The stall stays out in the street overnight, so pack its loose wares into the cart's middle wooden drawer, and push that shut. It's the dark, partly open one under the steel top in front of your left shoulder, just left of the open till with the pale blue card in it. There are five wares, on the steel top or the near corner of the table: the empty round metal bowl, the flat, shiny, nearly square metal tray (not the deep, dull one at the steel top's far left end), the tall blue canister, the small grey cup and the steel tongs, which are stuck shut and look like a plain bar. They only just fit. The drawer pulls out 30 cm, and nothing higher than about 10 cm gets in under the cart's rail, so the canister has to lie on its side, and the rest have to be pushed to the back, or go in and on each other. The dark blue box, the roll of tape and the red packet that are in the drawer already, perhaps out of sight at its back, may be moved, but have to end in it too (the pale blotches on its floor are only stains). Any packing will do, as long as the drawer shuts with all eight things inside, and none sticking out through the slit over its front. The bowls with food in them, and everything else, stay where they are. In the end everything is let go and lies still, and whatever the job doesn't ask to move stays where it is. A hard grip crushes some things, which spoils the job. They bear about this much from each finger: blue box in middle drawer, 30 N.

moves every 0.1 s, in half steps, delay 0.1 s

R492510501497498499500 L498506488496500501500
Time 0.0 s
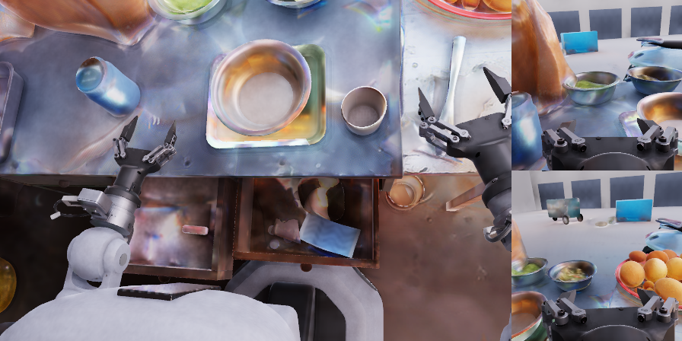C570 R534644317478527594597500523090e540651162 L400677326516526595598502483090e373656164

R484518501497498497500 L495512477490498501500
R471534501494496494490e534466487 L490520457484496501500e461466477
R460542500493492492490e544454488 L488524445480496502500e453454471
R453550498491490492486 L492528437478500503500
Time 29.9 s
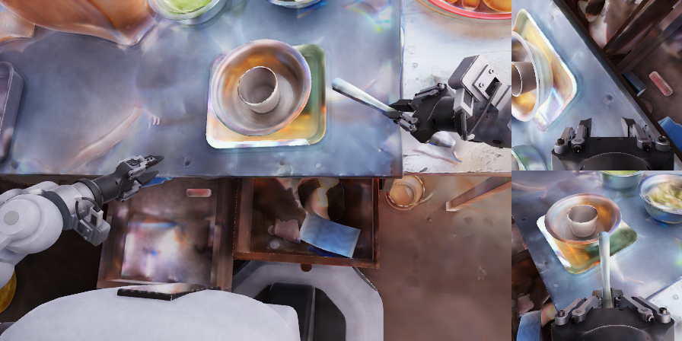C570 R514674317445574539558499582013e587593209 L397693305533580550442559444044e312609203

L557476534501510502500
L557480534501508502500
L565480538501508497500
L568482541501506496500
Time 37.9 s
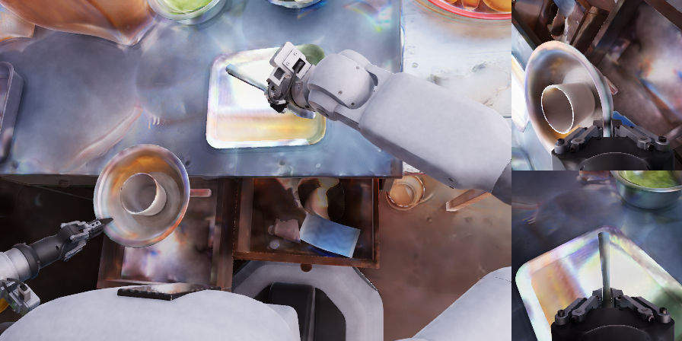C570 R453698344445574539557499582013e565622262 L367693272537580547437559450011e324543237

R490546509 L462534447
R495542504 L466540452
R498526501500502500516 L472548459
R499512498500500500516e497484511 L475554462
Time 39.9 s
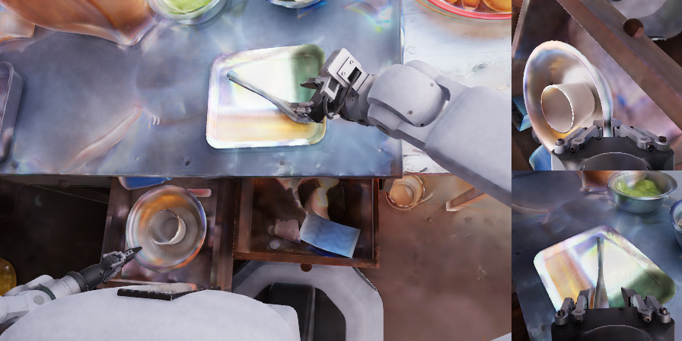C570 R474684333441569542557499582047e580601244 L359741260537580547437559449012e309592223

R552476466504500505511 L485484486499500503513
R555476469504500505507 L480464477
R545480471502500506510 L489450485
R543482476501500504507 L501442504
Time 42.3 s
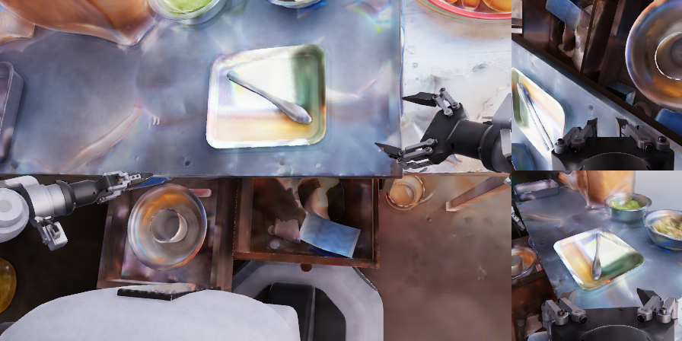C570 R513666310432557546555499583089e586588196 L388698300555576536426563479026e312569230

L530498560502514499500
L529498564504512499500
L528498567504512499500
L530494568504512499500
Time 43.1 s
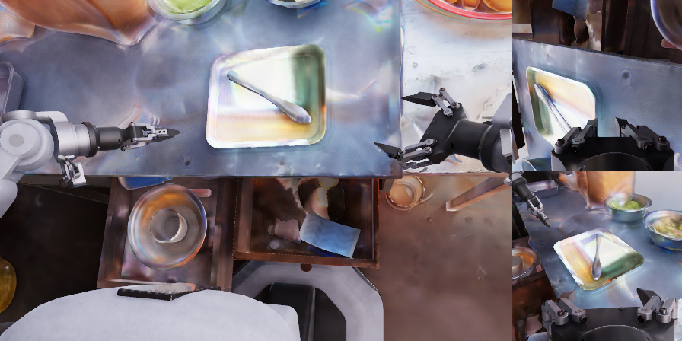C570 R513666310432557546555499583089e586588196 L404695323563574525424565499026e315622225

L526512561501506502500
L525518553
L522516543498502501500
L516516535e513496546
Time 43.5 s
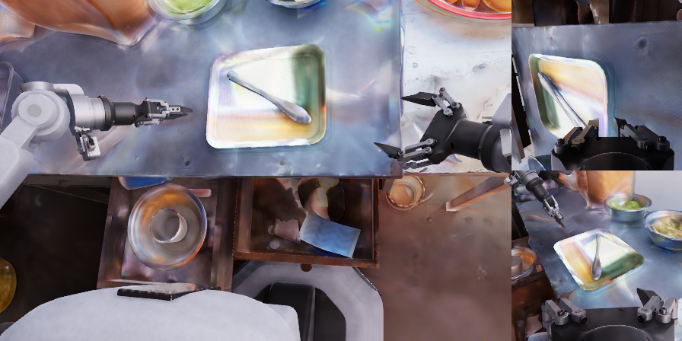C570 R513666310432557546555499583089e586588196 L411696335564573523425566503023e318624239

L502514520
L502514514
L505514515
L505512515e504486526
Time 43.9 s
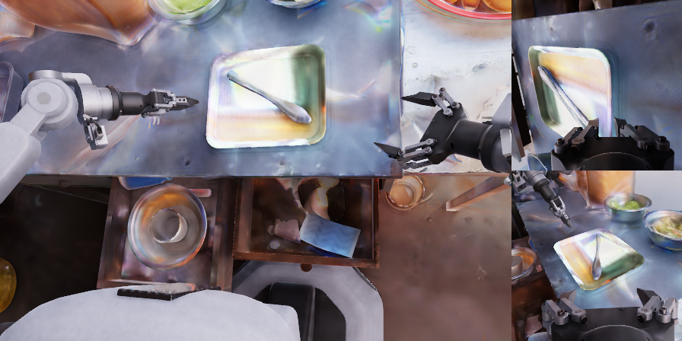C570 R513666310432557546555499583089e586588196 L414697340565573523425566503023e320624245

L500512513e500476527
L495514512
L497514511
L501512510
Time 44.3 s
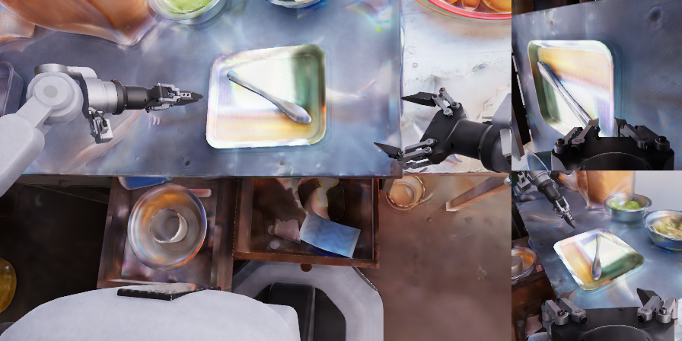C570 R513666310432557546555499583089e586588196 L416698343565573523425566503023e321622249

L501512508e502482520
L497512505e499478517
L489512499
L489510497
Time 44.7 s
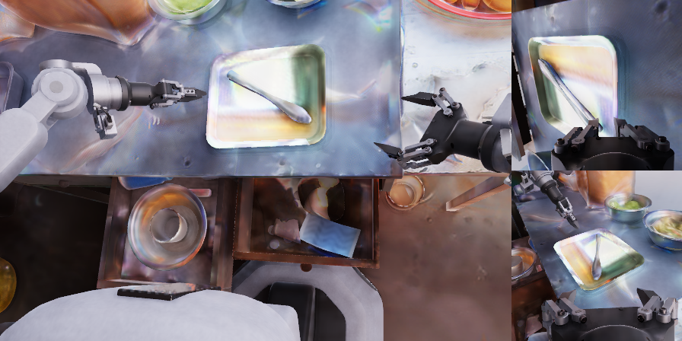C570 R513666310432557546555499583089e586588196 L417698345565573523425566503023e322621252

L489508499
L491508499
L491508499
L493508498
L496504499
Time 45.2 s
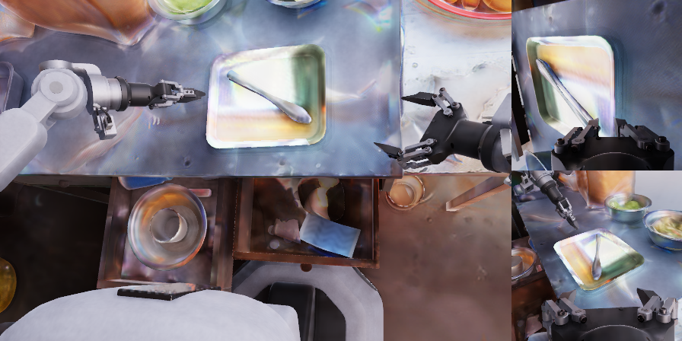C570 R513666310432557546555499583089e586588196 L417699345564573523425566503023e322621252

L497504499
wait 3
L502510499
L504518501
L513526502
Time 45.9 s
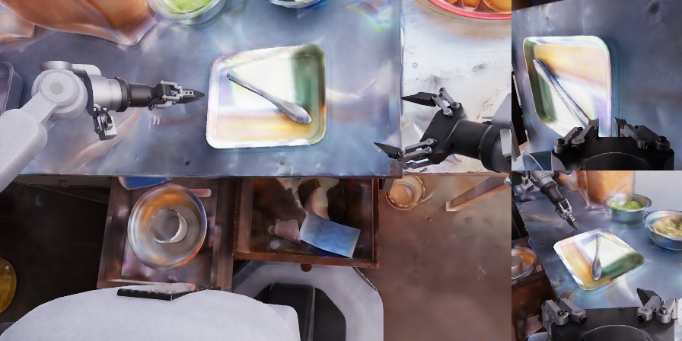C570 R513666310432557546555499583089e586588196 L416700345564574523424565502023e322621253

L518530503e508498518
L520530502e509494522
L519526506
L516516505502500499488
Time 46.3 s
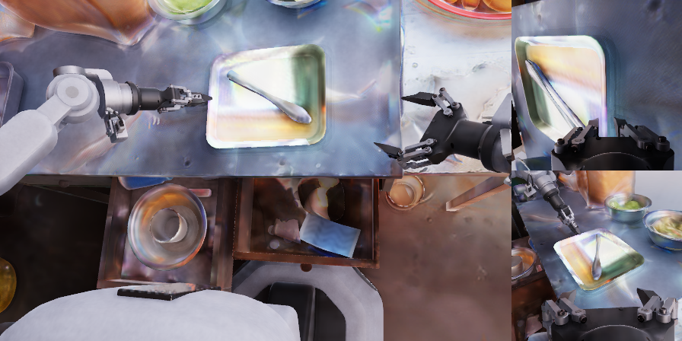C570 R513666310432557546555499583089e586588196 L419707345564574523424565502023e323621255

L511508503502500499488
L508506499500500500481e502488512
L512506498500500500487e503484516
L504506499501502502493
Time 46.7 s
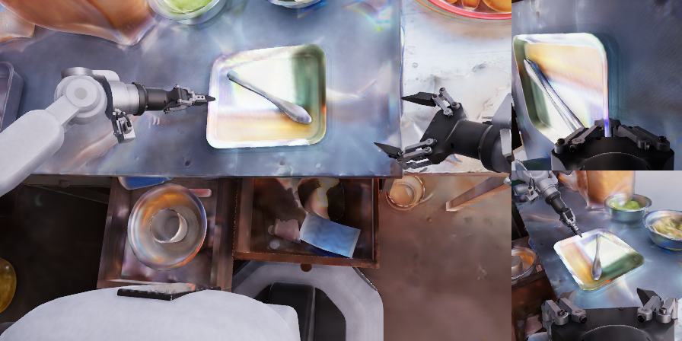C570 R513666310432557546555499583089e586588196 L421708346564573524425566502007e324621257

L501506497500502500493
L501498497498500501493
L501492496
L501476497
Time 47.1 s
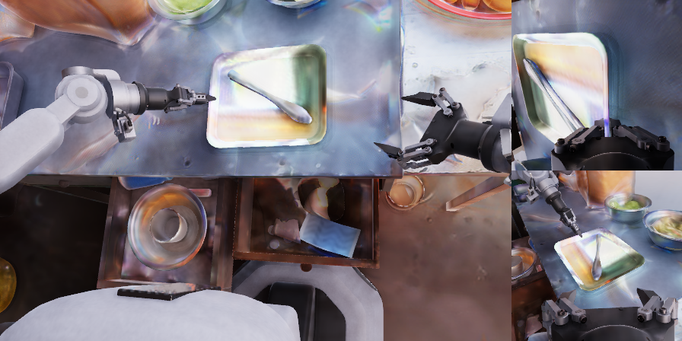C570 R513666310432557546555499583089e586588196 L421708346564573523424565502007e324620258

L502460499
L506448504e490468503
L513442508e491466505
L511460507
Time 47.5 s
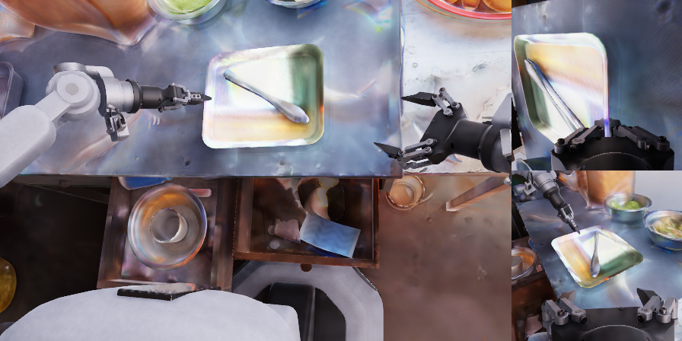C570 R513666310432557546555499583089e586588196 L420702345563574523424565501006e323617258

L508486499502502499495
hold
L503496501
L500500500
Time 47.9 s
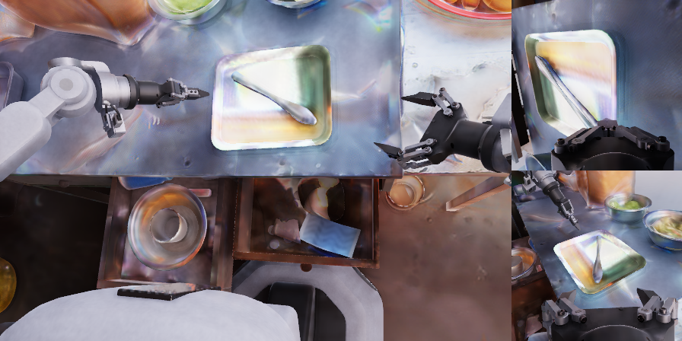C570 R513666310432557546555499583089e586588196 L421699345564574523424565502000e322615258

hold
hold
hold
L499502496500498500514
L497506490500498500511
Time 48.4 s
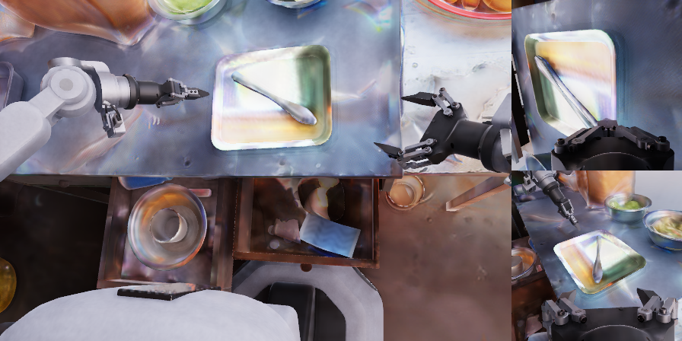C570 R513666310432557546555499583089e586588196 L421699346564574523424565502001e322614258

L499506490498500501508
L501508489499500498512
L501508491499498498511
L501514491500498500508e499488504
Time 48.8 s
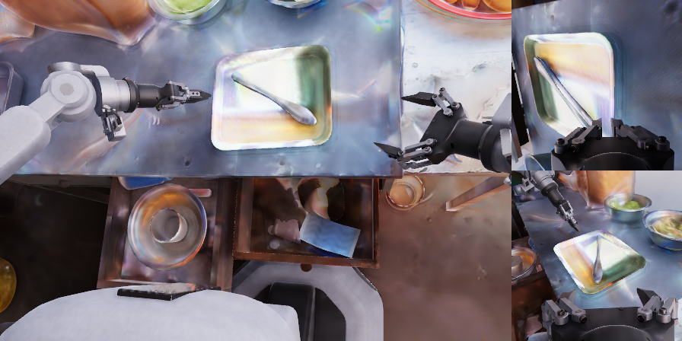C570 R513666310432557546555499583089e586588196 L420701344564573524424565501016e322614257

L505512496e502488512
L504508499
L505506503
L508508506
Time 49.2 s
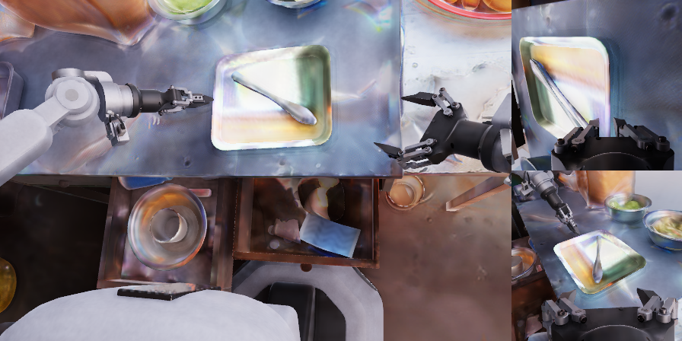C570 R513666310432557546555499583089e586588196 L420703343563573524424565501021e322613258

L509510503
L509512501
L509514501e507496515
L507510502e507492515
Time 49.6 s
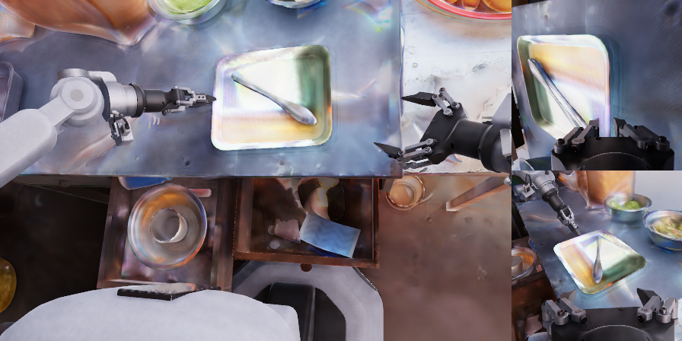C570 R513666310432557546555499583089e586588196 L422705344564573524424565501021e322614259

L506506504
L508506506
L510508505
L509510503
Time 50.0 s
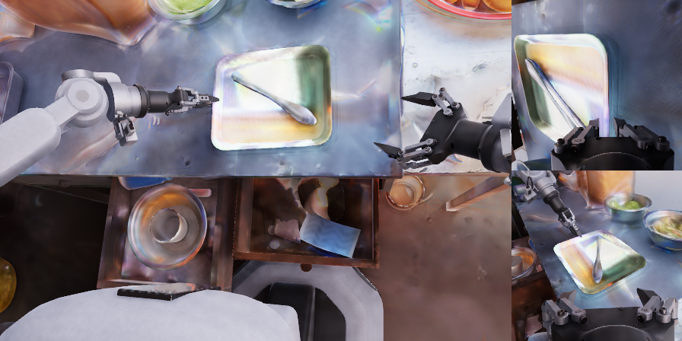C570 R513666310432557546555499583089e586588196 L423707344564573524424565501021e323613261

L508512499
L508510498
L508510499e506494513
L506510500e506494513
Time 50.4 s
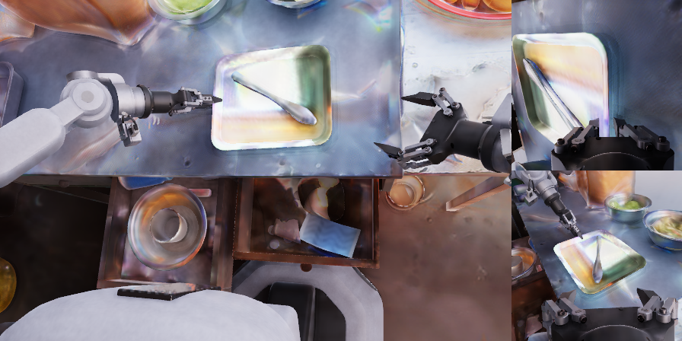C570 R513666310432557546555499583089e586588196 L424708344564573525425566501021e324614262

L501510497
L500500500
L500500500500500500500
hold
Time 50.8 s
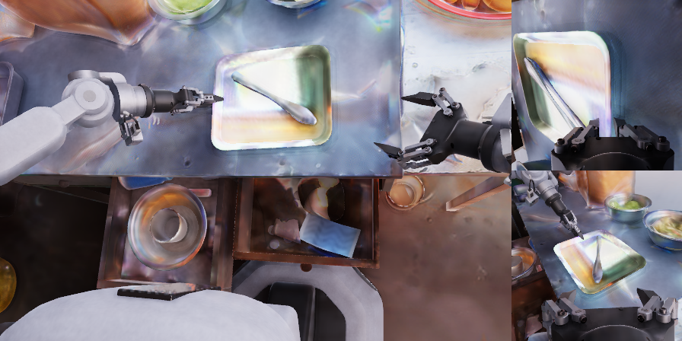C570 R513666310432557546555499583089e586588196 L425708345564573525425566501021e325613263

hold
hold
hold
L500504500500500500490
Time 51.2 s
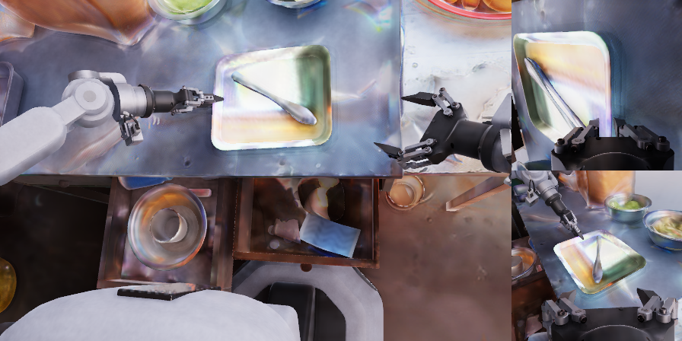C570 R513666310432557546555499583089e586588196 L425708345564573525425566501021e325613263

L500506500500500500490
L502508499500500500482
L504508501500500500486
L504504499500500500491
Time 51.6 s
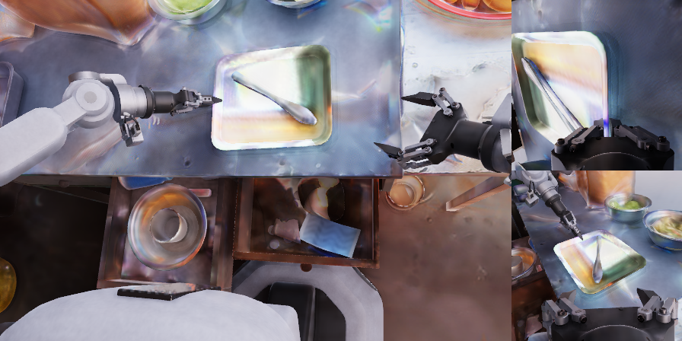C570 R513666310432557546555499583089e586588196 L424709345564573525425566501009e325613263

L503504497500500500491
L503504497500500500491
L501504497
L501502497
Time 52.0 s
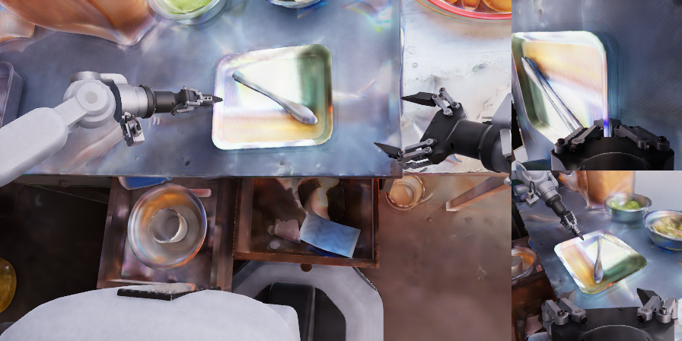C570 R513666310432557546555499583089e586588196 L425709345564573525425566501009e325613263

L501498497
L501490497
L501482497
L502474499
L506468504e495478504
L509462508e497478503
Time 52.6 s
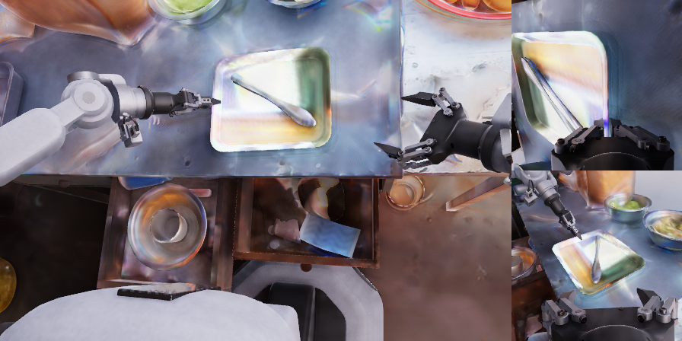C570 R513666310432557546555499583089e586588196 L424708344563574524424565500009e324612262

L508460510
L507472508
L507478508
L509480508
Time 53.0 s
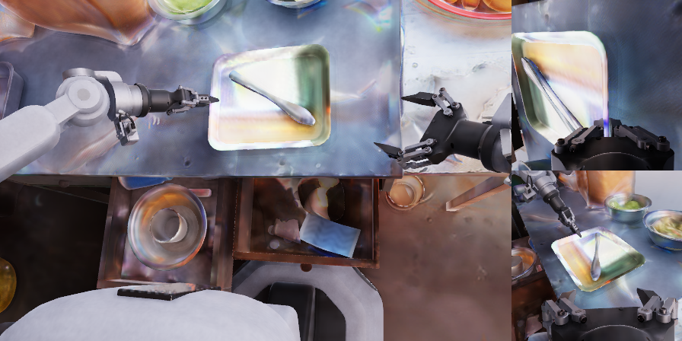C570 R513666310432557546555499583089e586588196 L424705344563574524424565501009e324610263

L508482510
L508482510
L508482510
L507484508
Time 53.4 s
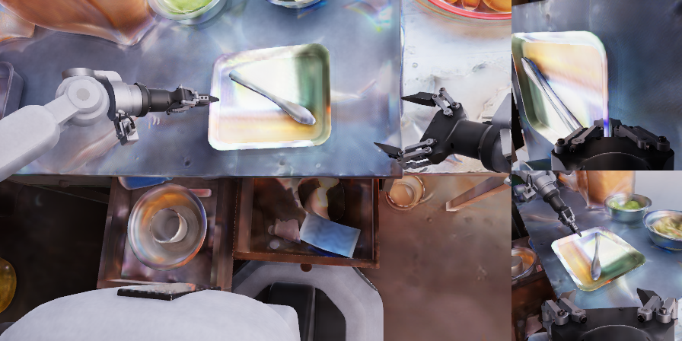C570 R513666310432557546555499583089e586588196 L424705344563574524424565501009e323610263

L504490505
L503496501
hold
hold
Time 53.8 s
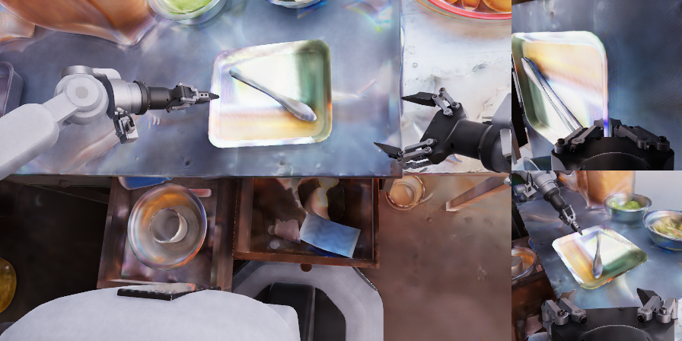C570 R513666310432557546555499583089e586588196 L425703345564573525425566501009e323609262

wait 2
L495496491
L490494482
L483492468
L480490456500498500491
L475494447498496501491
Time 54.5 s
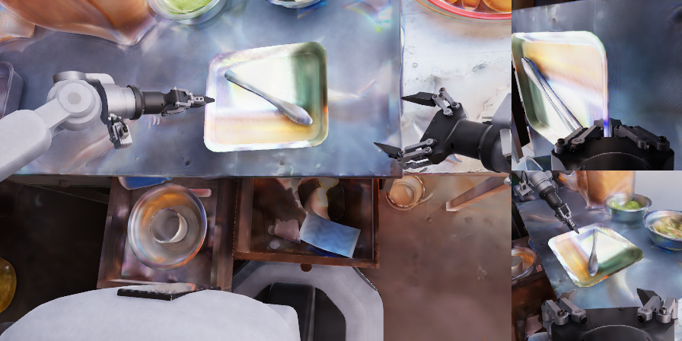C570 R513666310432557546555499583089e586588196 L422701341564572526425566501009e320607258

L473496443
L470498440498496501491
L470500440
L468502435500496500491
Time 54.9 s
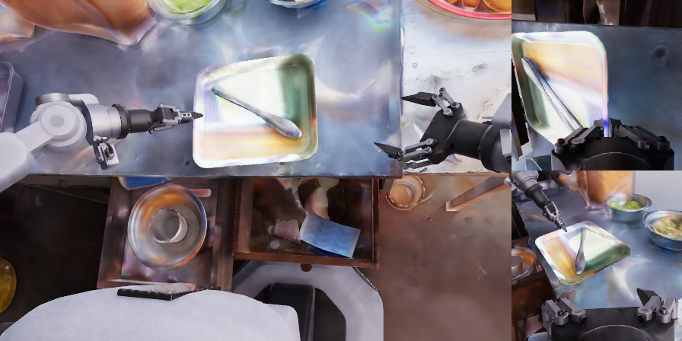C570 R513666310432557546555499583089e586588196 L416699331563573528425566498009e315603248

L466502435500494500491
L462502435
L464502434498496501491
L462504435498494501491
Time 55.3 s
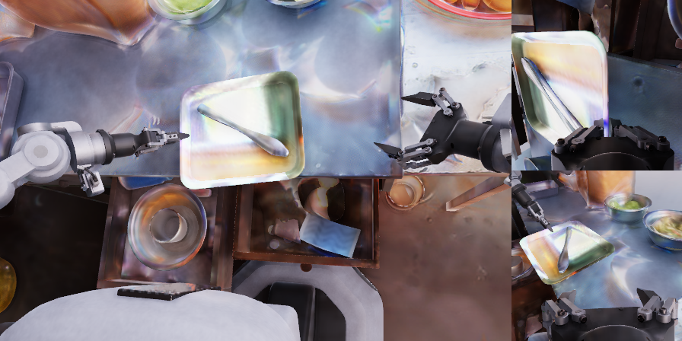C570 R513666310432557546555499583089e586588196 L408698319562572531425566496009e311597236

L462504435496496501491
L461504437496496501491
L458504440498496501491
L455506439498496501491
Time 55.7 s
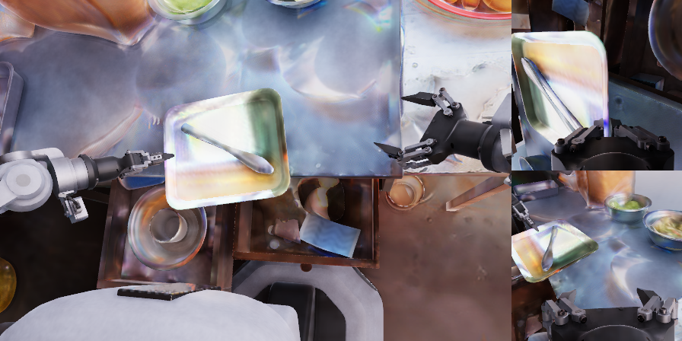C570 R513666310432557546555499583089e586588196 L400698308560573533425566493009e309590224

L452508442
L451508445498496501491
L449508445
L448508443
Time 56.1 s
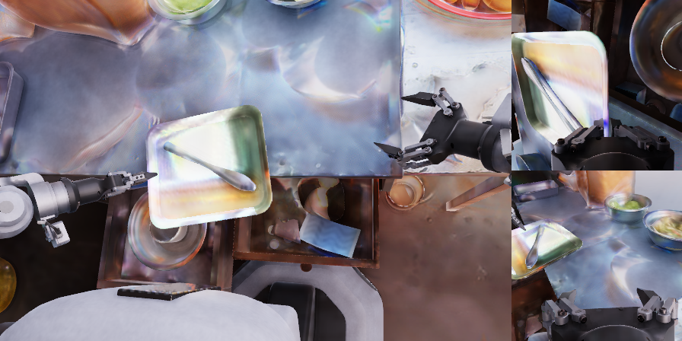C570 R513666310432557546555499583089e586588196 L390698298560572535425566491009e309583213

L449508445497498499491e508456472
L445510446e510456478
L439512448497498503491
L438514451
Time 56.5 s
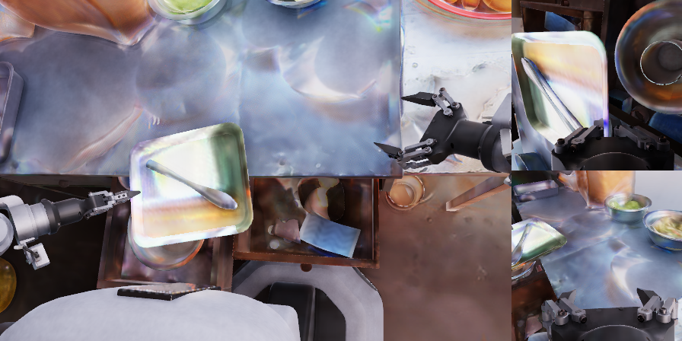C570 R513666310432557546555499583089e586588196 L380698288560572536426567491009e310575207

L438514453
L438518457496504501491
L435520460496508501491
L431522461499508503491
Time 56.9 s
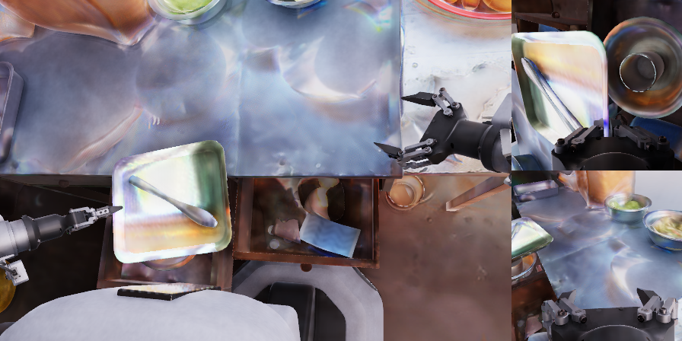C570 R513666310432557546555499583089e586588196 L368699280561572534426567492009e312571204

L427522463497508503491
L433528467497510503491
L436530472499510503491e495506529
L448538475496508501491e493514536
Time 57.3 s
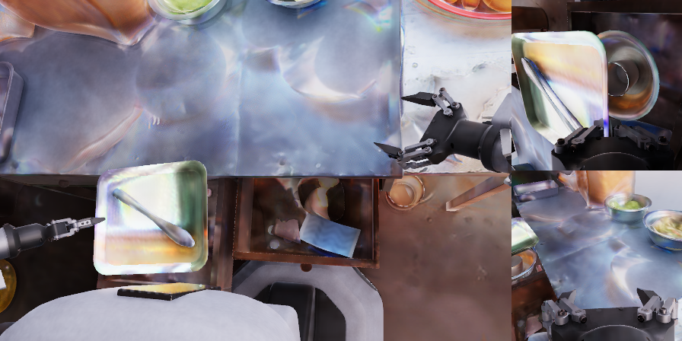C570 R513666310432557546555499583089e586588196 L356702275563572530425566498009e311571205

L453544479496508501491
L466550486498508501491
L471558488497506503491
L480562492
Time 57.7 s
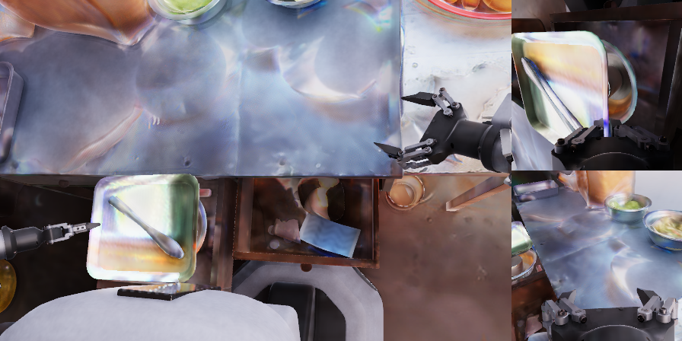C570 R513666310432557546555499583089e586588196 L348710273565572526425566502009e310576212

L488562495498504501491
L494560496
L492558496
L494536494
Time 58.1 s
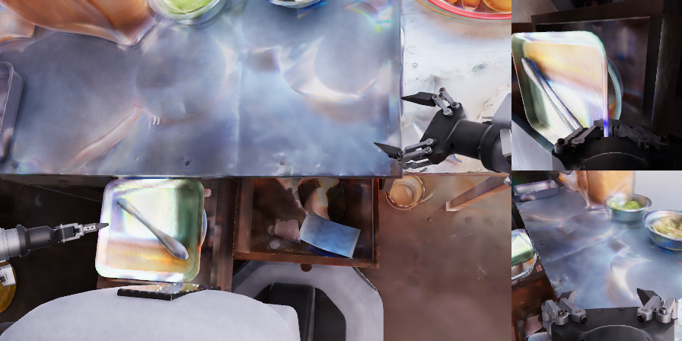C570 R513666310432557546555499583089e586588196 L347721274565572525425566504009e309584219

L496532493
L496536495
L498530492
L497524490
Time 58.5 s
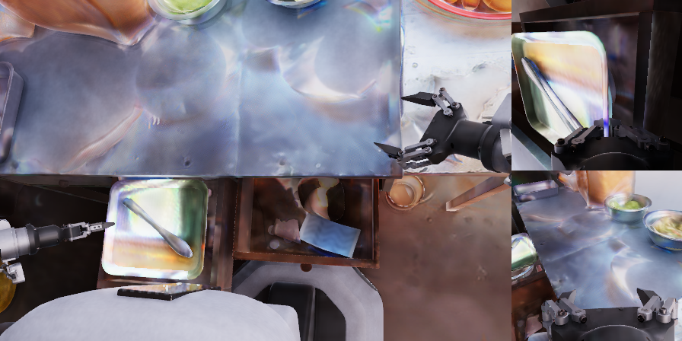C570 R513666310432557546555499583089e586588196 L347727275565572525425566504009e309589223

L496524493
L499524492
L498522492
L497520490
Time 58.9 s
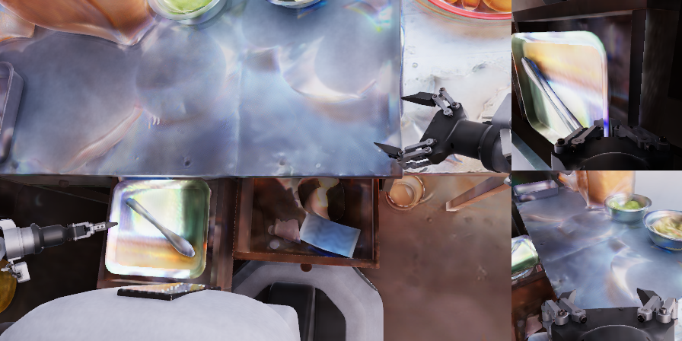C570 R513666310432557546555499583089e586588196 L346731275565572525425566504009e309592225

L499520490
L499520490
L499516490
L496510489
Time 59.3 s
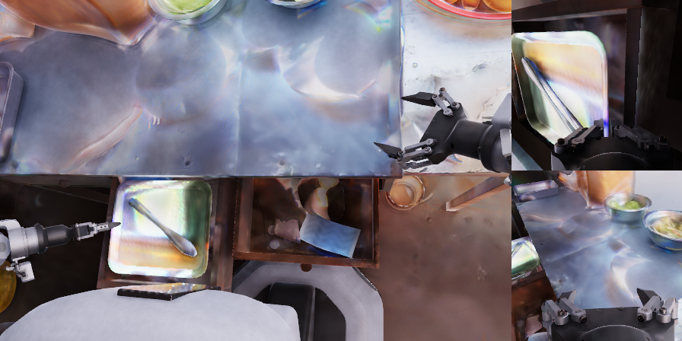C570 R513666310432557546555499583089e586588196 L346734276565572525425566504009e309595227

L498508488
L499506490
L499506490
L499506490
L499506490
L499504492
